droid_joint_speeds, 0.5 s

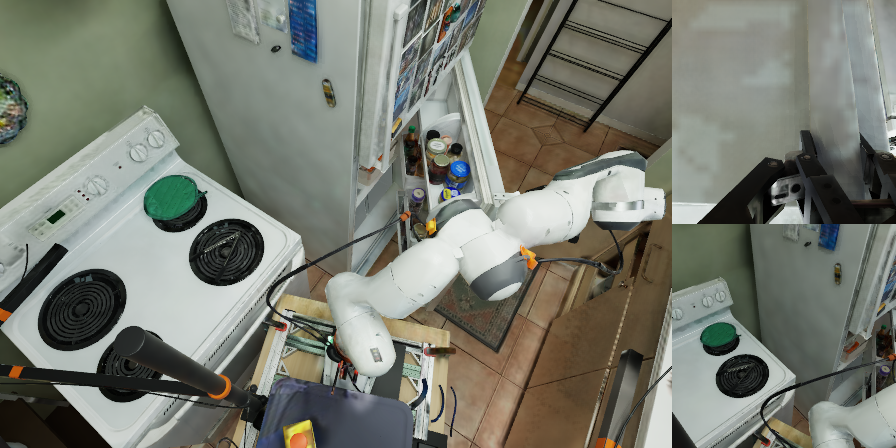R joints -54 36 -3 -74 42 72 -133, 472 -377 222, 22 76 -61, -96 27 -1, 31. Camera -249 -5 1138, 50 12 -86, 24 -97 0

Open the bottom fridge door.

[0.00, 0.02, 0.00, 0.04, 0.00, -0.01, 0.01, 1.00]
